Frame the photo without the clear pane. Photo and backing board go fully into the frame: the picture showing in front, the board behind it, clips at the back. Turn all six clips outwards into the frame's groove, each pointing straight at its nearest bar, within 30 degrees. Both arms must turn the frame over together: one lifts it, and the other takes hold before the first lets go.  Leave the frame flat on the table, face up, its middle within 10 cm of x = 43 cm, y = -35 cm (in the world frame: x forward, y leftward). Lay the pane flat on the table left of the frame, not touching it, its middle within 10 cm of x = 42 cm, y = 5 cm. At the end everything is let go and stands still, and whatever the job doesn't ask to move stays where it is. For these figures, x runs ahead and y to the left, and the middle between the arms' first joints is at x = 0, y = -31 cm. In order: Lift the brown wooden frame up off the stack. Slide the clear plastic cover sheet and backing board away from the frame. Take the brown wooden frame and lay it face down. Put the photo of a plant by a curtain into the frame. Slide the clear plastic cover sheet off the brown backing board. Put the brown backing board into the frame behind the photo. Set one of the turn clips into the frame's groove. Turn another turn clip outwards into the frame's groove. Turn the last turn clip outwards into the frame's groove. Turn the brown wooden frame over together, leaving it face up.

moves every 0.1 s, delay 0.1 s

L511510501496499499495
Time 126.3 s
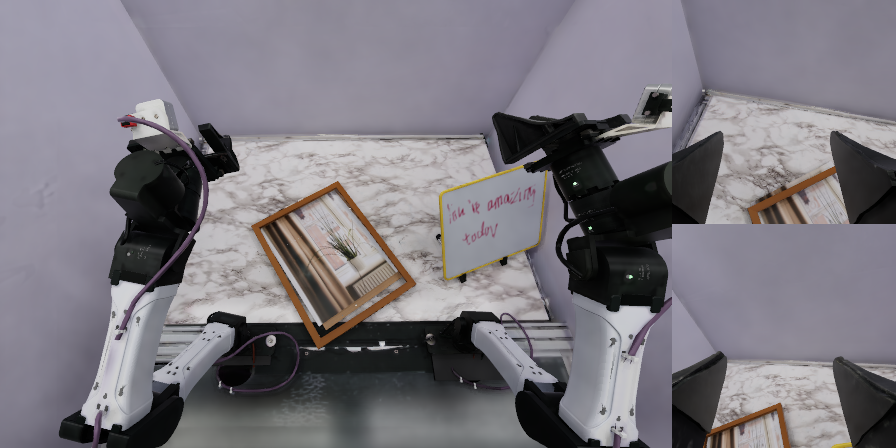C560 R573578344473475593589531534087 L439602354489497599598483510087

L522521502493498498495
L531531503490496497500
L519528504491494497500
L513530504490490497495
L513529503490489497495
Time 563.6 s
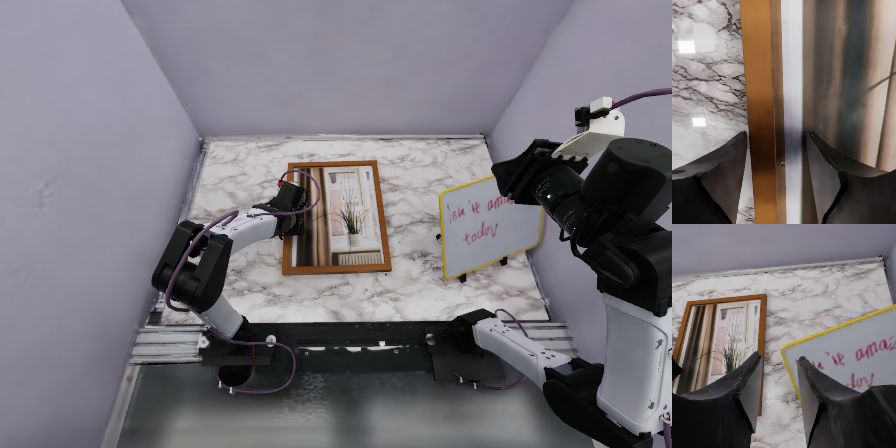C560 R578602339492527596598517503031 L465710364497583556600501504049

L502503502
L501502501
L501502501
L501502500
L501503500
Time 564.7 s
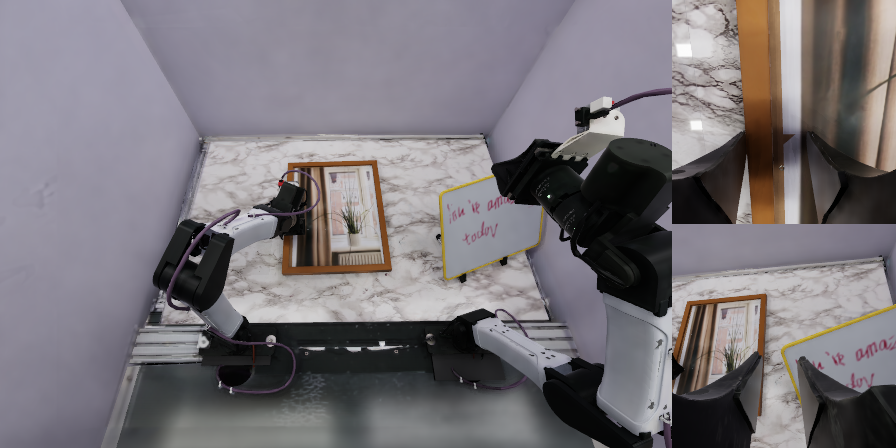C560 R578602339492527596598517503031 L466710365497582557600500504049

L499502499
L498502498500500500496
L498501498
L497501498499500500493
L497501497499501501494
L497501497499501501492
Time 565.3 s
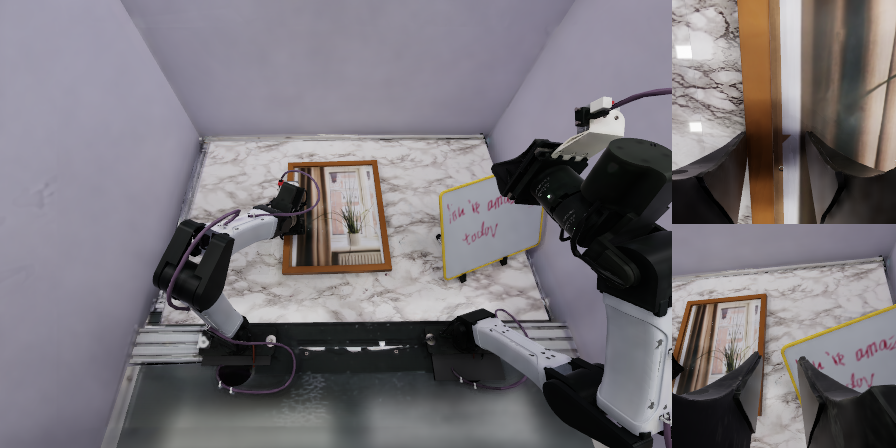C560 R578602339492527596598517503031 L466710365497582557600500505046

L497501496499501500494
L498502496498501500495
L498502496
L499501495
L499501495
L499501495
L499502495
L499502495
L498501495
L498501496
L498501496
L498501496
L499501496
L499501496
L497501495498501501495
L496501495498501501495
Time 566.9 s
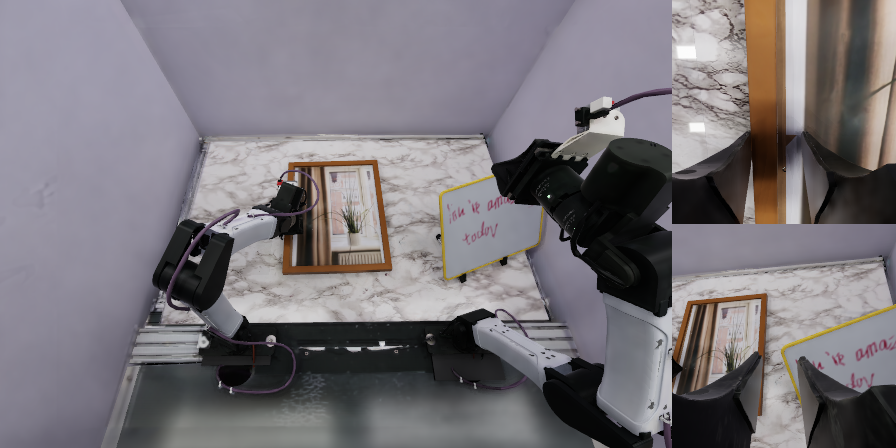C560 R578602339492527596598517503031 L465710365497582558600500506040

L496501494498501501492
L496501493498502501494
L495501493498502501492
L495501493498502501494
L496501493498502501495
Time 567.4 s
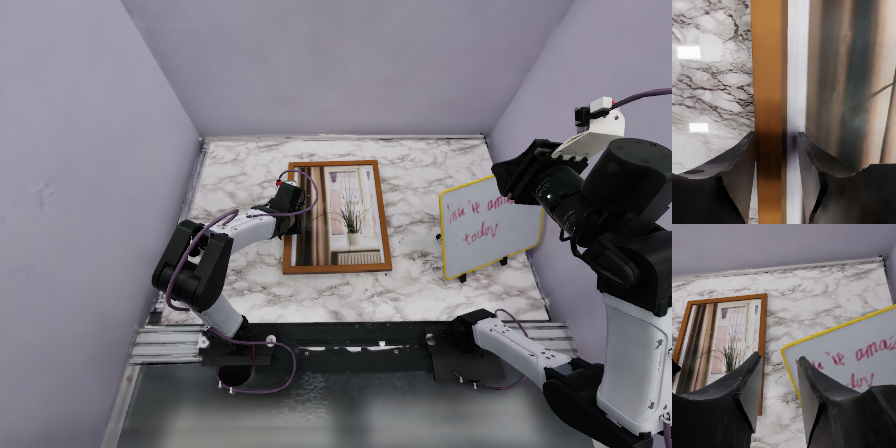C560 R578602339492527596598517503031 L464710365496581558600500506032

L497501493498502501500
L497501493498502501500
L497501493498502501500
L497501493498502501500
L497501493497502501500
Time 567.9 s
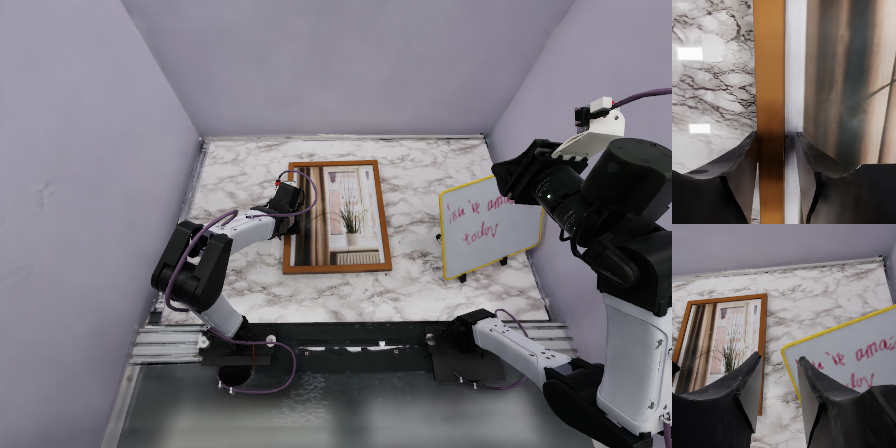C560 R578602339492527596598517503031 L464710365497581559600500506031

L497501493497502501500
L497501493497502501500
L497501493497501501500
L497501493
L498501493
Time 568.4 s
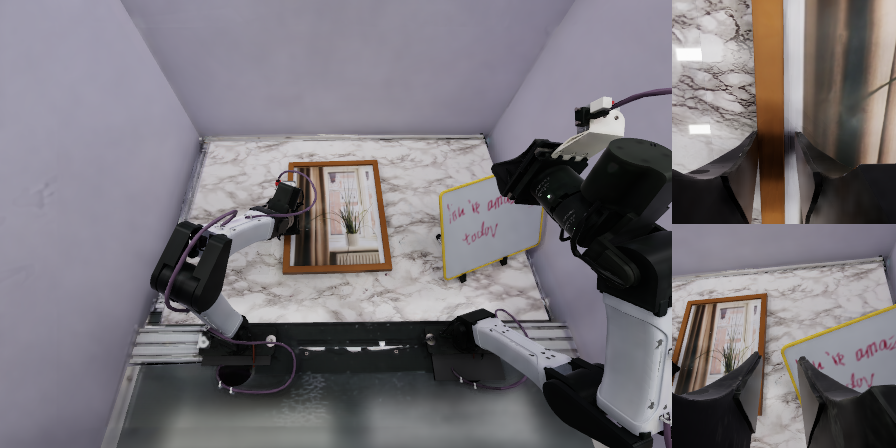C560 R578602339492527596598517503031 L464710365498581558600499505030

L498501494
L498501495
L498500497
L499500498
hold
